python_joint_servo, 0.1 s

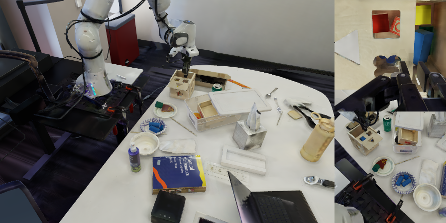R joints 35 32 4 -125 -8 157 47, 420 358 159, 0 -1 -100, 2 100 -1, 18. Camera 733 -928 984, -25 72 -65, 95 33 0
arm.servo_j([0.618, 0.564, 0.075, -2.180, -0.147, 2.735, 0.820])
arm.gripper.move(0.018)

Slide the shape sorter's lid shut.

arm.servo_j([0.537, 0.481, 0.085, -2.317, -0.144, 2.792, 0.732])
arm.gripper.move(0.000)
